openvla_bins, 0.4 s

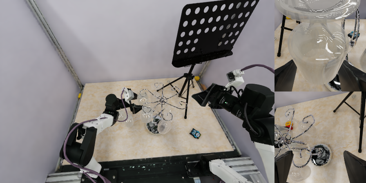R 304 21 550, -33 -47 82, 90 10 43, 86. L 34 64 726, 97 -22 6, 22 79 -57, 69. Camera 845, -2 -64 -77

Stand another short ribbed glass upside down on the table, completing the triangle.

128 128 128 128 128 128 253 122 124 118 113 116 136 154
